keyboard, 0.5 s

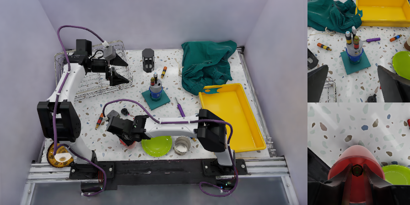R -127 881 306, -38 86 33, 63 -1 78, 19. L -126 700 547, 96 23 14, 14 0 -99, 85. Camera 961, 0 87 49, 100 0 0

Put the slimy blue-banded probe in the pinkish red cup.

R> x19
